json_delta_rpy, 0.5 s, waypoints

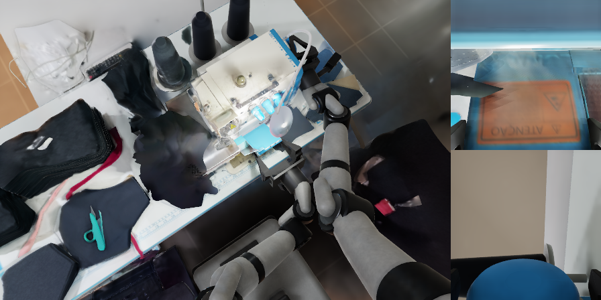R 603 -457 84, 99 -17 1, 0 0 -100, 79. L 404 -242 58, 97 -1 -23, 1 100 -1, 76. Camera 320 -45 842, 18 -12 -98, -56 -83 0

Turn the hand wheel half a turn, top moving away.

{"right": {"position": {"x": -2.0, "y": -2.8, "z": -0.5}, "rotation": {"roll": 0.1, "pitch": -0.3, "yaw": -0.2}, "grip": 0.61}, "left": {"position": {"x": -3.2, "y": 0.0, "z": -5.0}, "rotation": {"roll": 0.2, "pitch": 1.0, "yaw": -0.1}, "grip": 0.81}}
